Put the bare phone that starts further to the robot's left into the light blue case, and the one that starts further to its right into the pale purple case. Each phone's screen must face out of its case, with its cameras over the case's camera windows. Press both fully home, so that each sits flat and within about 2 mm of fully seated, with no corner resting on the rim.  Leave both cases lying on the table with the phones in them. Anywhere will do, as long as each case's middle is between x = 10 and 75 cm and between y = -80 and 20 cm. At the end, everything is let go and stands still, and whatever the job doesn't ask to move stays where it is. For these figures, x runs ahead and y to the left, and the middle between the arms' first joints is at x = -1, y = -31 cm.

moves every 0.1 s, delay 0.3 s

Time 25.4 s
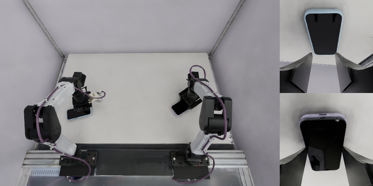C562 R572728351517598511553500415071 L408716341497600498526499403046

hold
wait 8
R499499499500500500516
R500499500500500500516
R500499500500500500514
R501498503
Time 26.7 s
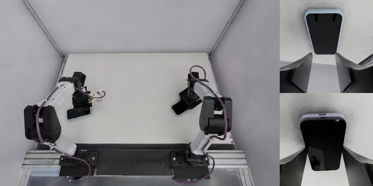C562 R572728351517598511553501415072 L408716341497600498526499404046

R501497505
R501497505
R501497505
R501496505
R501496505
R499492504
R497489503
R495488502
R492489501
R494493501
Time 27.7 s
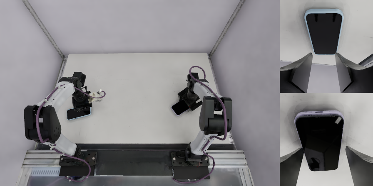C562 R572728349517598509553499415086 L408716341497600498526499404046

R496496501
R499497501
R500497502
R500497502
R500497502
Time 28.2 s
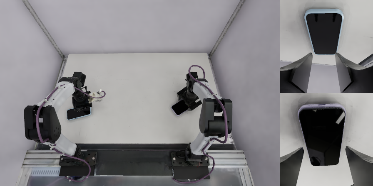C562 R570726349516598510553500415086 L408716341497600498526499404046

R500498502
R500498502
hold
hold
hold
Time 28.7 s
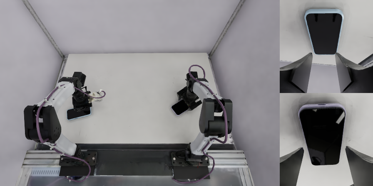C562 R570725349516598510553500415086 L408716341497600498526499404046

hold
hold
R500500500500500500460
R500500501500500500460
R500502501500500500472
R500504501
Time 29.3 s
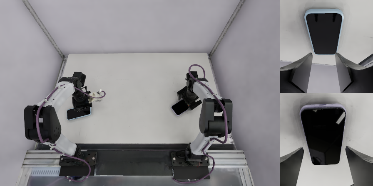C562 R570725350517598511553500415080 L408716341497600498526499404046

R500508501
R500511500
R500517498
R500522496
R500522494
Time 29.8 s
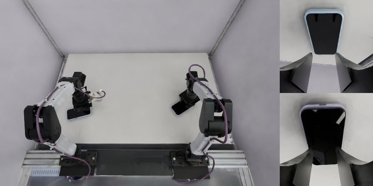C562 R570725350517598511553500415046 L408716341497600498526499404046

R500524492
R500524492
R500526491
R499526490496500500500
R499527489496500500500
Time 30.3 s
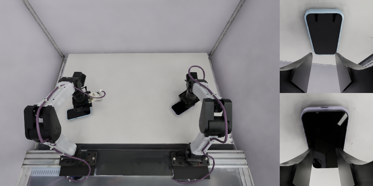C562 R570727350517598513553502415046 L408716341497600498526499404046

R499527489496500500500
R500529488496500500500
R500530488496500500500
R499529488496500500500
R499529488495500500500
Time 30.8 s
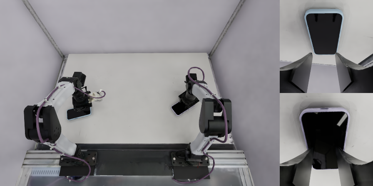C562 R570729350517597514553503415046 L408716341497600498526499404046

R500530488495500501500
R500530488495500501500
R500529488495500501500
R499530488495500501500
R500529488495500501500
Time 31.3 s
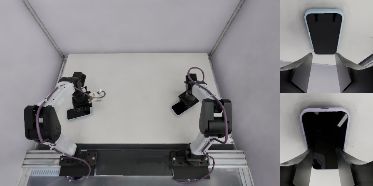C562 R570729350518597515553504415046 L408716341497600498526499404046

R500529488495500501500
R500513493495500501500
R500497498495500501500
R501485499495501501500
R503473500495500501500
R507471500495500501500
R512471497495500501500
R514478496495500501500
R515484496495500501500
R511493494495500501500
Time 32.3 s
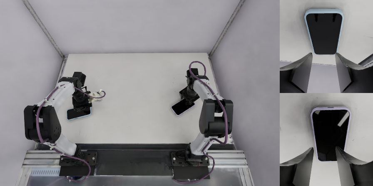C562 R570721353518597515553503415046 L408716341497600498526499404046

R507499494496499501500
R504505493496499501500
R503506495497499501500
R503506496497499501500
R504506496
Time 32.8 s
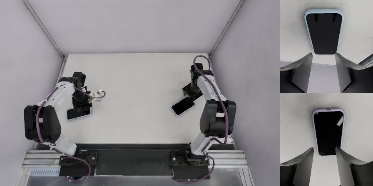C562 R573713354518597513552502415046 L408716341497600498526499404046

R503506497
R502505497
R499505498
R498505498
R498505499
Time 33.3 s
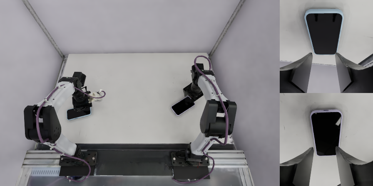C562 R574713354518598512553501415046 L408716341497600498526499404046

R499503499
R499502499
hold
hold
hold
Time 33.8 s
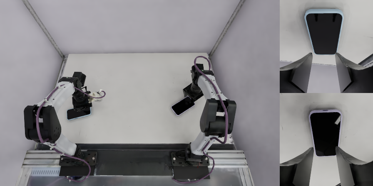C562 R574714353517598511553500415046 L408716341497600498526499404046

hold
hold
hold
hold
hold
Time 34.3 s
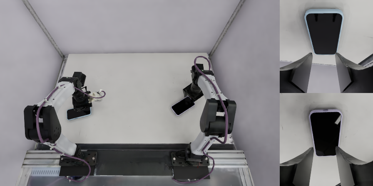C562 R574714353517598511553500415046 L408716341497600498526499404046

hold
hold
hold
hold
hold
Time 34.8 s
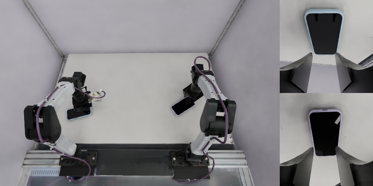C562 R574715353517598510553500415046 L408716341497600498526499404046

done
